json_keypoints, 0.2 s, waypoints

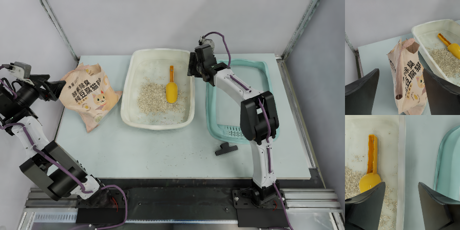R 545 -79 140, 79 14 -60, 4 -98 -19, 54. L 361 459 309, 92 -39 -4, -39 -92 0, 68. Camera -174 5 949, 51 3 -86, 1 -100 -3
{"right": {"points": [450.2, -96.0, 211.9, 543.3, -42.6, 146.9, 546.0, -114.9, 133.0]}, "left": {"points": [250.6, 506.3, 313.8, 343.5, 418.5, 309.5, 378.2, 499.8, 309.2]}}

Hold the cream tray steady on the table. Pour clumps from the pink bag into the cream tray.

{"right": {"points": [454.4, -82.8, 200.3, 548.2, -33.1, 133.5, 549.0, -105.0, 121.0]}, "left": {"points": [250.6, 506.3, 313.7, 343.4, 418.4, 309.4, 378.3, 499.8, 309.0]}}
